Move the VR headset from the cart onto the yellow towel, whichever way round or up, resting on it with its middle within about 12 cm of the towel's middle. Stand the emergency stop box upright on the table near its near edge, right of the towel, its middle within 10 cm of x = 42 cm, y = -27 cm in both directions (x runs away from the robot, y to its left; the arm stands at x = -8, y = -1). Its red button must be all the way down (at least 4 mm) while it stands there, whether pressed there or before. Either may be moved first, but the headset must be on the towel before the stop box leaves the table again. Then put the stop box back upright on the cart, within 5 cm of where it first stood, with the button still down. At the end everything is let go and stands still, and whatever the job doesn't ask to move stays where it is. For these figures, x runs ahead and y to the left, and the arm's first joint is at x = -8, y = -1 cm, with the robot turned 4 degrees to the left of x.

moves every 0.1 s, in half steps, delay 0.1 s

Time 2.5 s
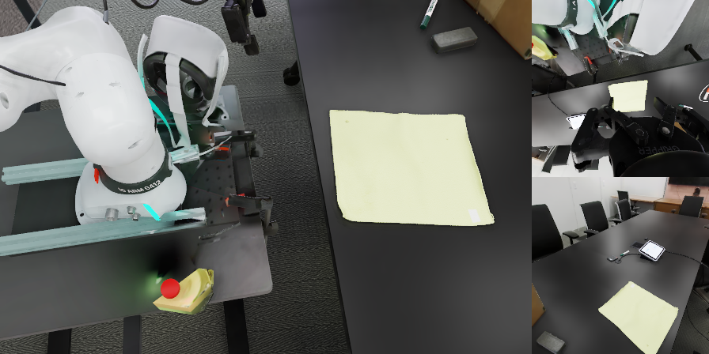C563 R494640392527596489516507598082e378570328

R435506533503516492500
R433506533503516492500
R429508535505516491500e475556472
R420512540505518491500e475556474
R435506531503514494500
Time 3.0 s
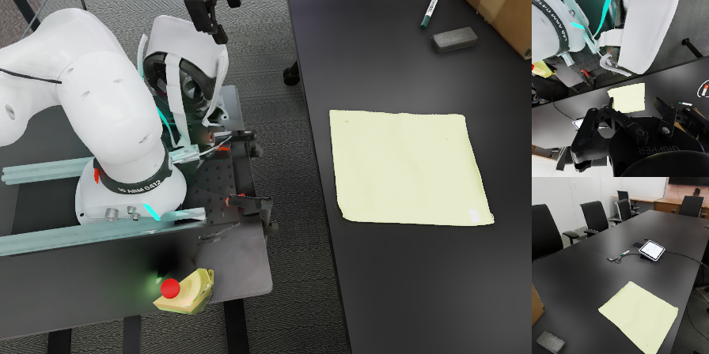C563 R482642399531595488524504597082e376576322

R431504529503512494500
R425506530503512494500
R415510535503514494500
R426508528502512496500
R434508523502510496500
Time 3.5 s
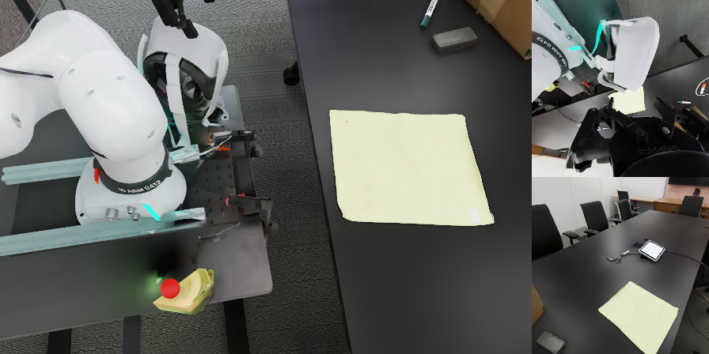C563 R468645406534593488530501595082e375582316

R441508516502508498500e487536489
R447508513502508498500e487536491
R453506511502506498500
R459504510502506498500
R465502508502506500500
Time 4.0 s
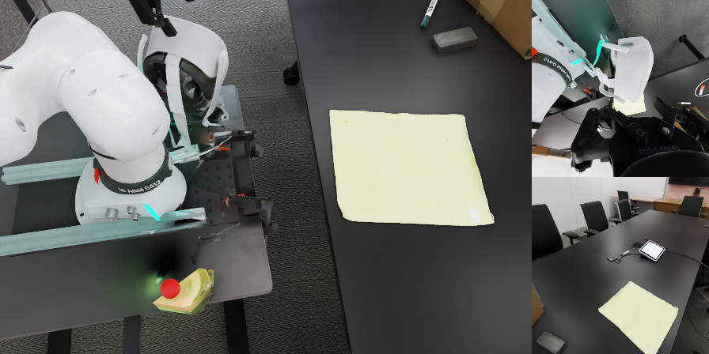C563 R461647408535593487532501595082e375585313

R467502507502506500500
R469502507
R471502507e486528503
R471502507e484530504
R476500504
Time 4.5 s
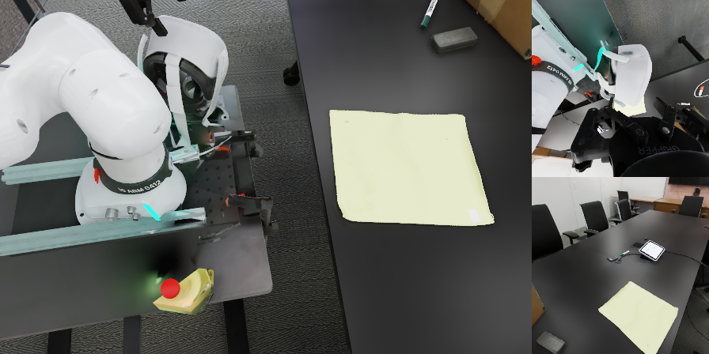C563 R457648409535593488533500594082e375587312

R482498504
R486498501
R488498501
R488498501
R488498503
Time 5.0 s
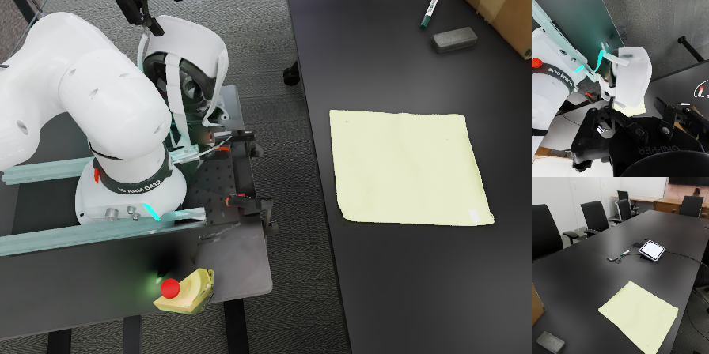C563 R455648410535593488533500594082e374588311

R492498503
R496498502
hold
hold
hold
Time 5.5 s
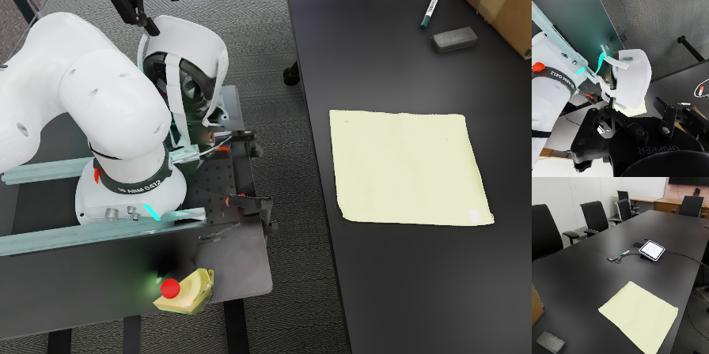C563 R454648410535593488534499594082e373590311

hold
hold
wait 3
R502506498498502500500
R506510497498504500500
R510514497498506500500
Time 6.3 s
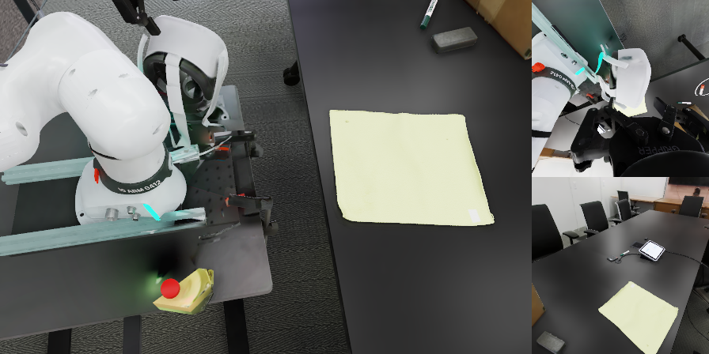C563 R454648410535593487535500593082e372591313

R512518497500508500500
R514520495500510500500
R516520494500510500500
R514518495500508502500
R512520495502506502500e497498510
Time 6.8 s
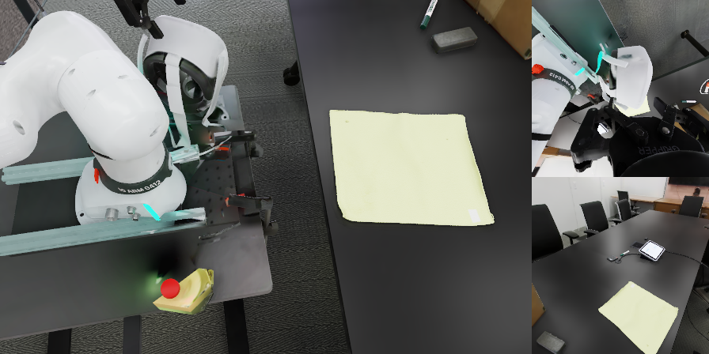C563 R456650409535592485539500592082e371591315

R512522497502506502500e497500506
R514524495
R517524494
R518524496
R520524496502502498500
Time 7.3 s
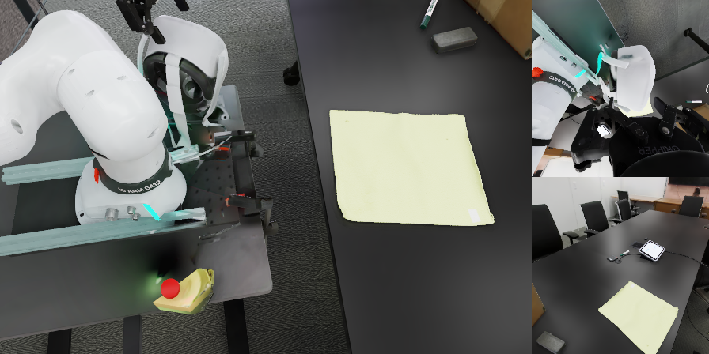C563 R456653408533593483542501591082e370592317

R518520500
R520520500
R518520500e498500502
R518524500e498502502
R520524500
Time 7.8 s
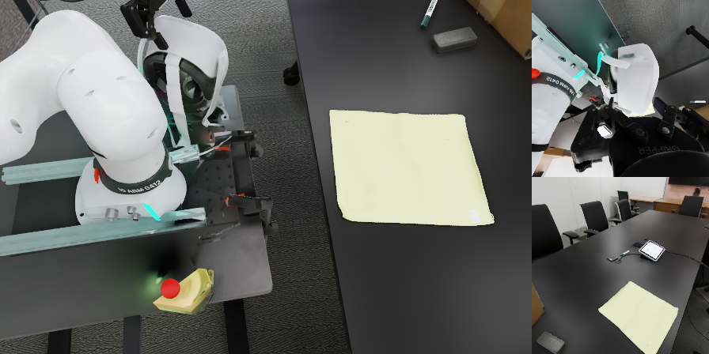C563 R457656408533593482543502590082e369592318

R524522500
R524522500
R522518498
R522520496
R520522496
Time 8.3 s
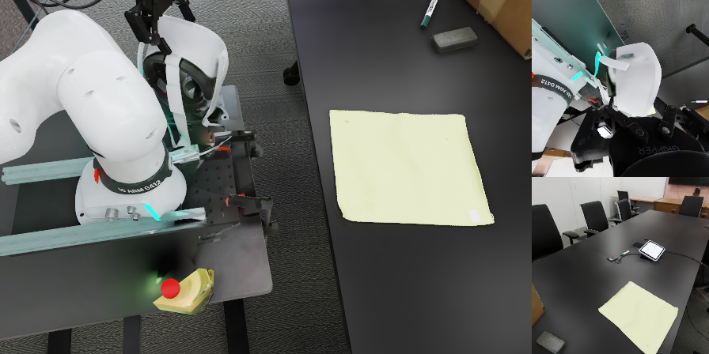C563 R458659408533593483544501590082e369593319

R520524496e498502502
R519526494e498502502
R521526494
R523526492
R521520492
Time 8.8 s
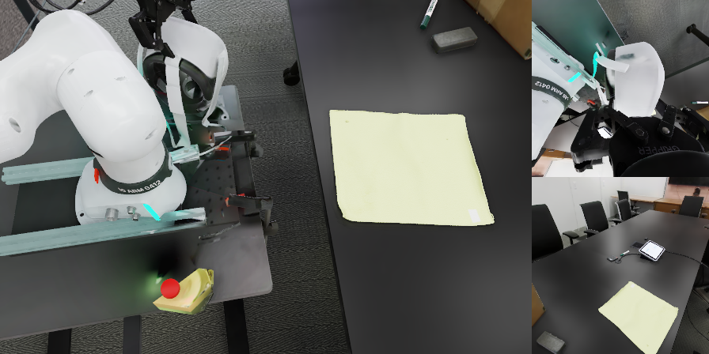C563 R459663407533593483544501590082e368594319

R519516494
R516510494e500500498
R516508494e502500498
R516508494
R516506494
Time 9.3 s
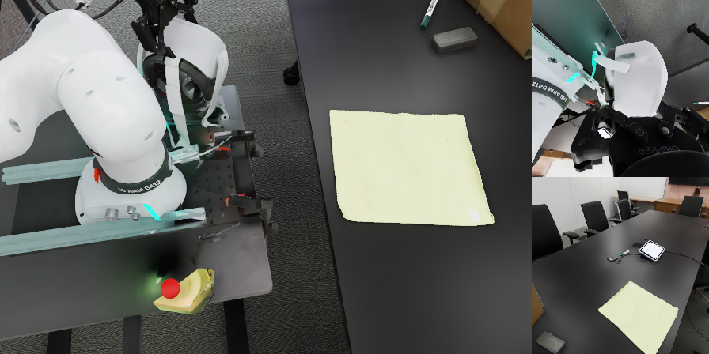C563 R460664407533593483544501590082e368595320

R514504497
R510502497
R504502500
hold
hold
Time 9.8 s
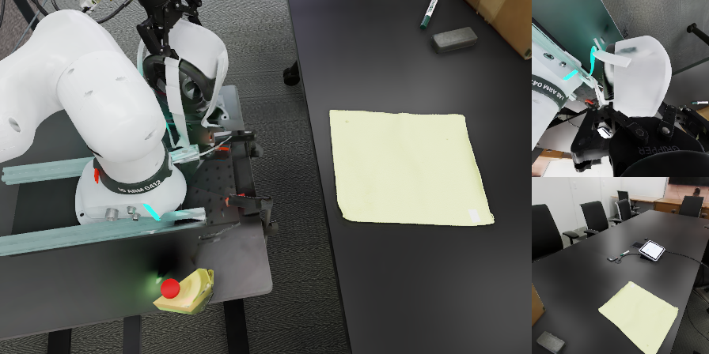C563 R462665406534593483543500590082e368595320

R496500502
R496500502
R496500502
R496500502
R496500502
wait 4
R498500500502502500460
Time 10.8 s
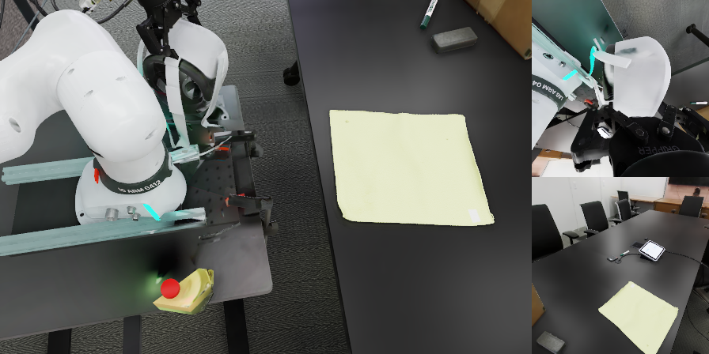C563 R462665406534593484542500591082e368595319

R498500500502502500460
R500500500500502500460
R500502496500502500460
R500502496500502500460
R500502496500502500460
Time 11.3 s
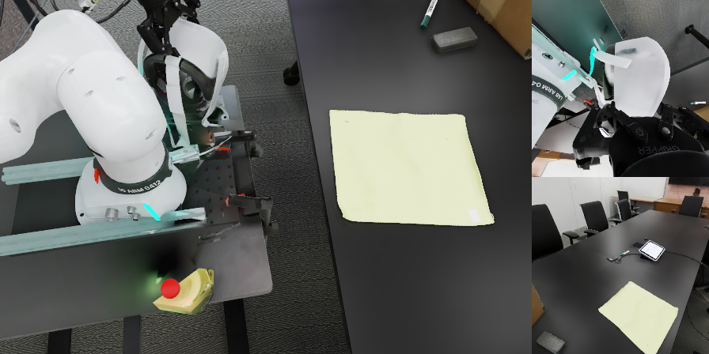C563 R462664407534593485542500591074e368595319

R500502496
R500502496
R500502496
R500502496
R502462498
R504422498
R532416501
R561418506
R587430507
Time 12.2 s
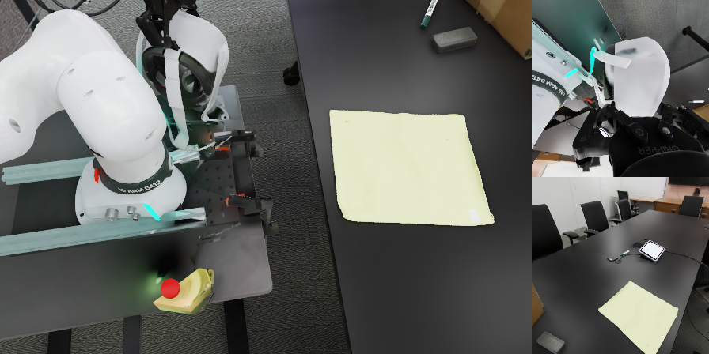C563 R463659407533593486542499591074e368593321

R575446506496502496490
R583460510496502496490
R586470515
R594476516
R578478514
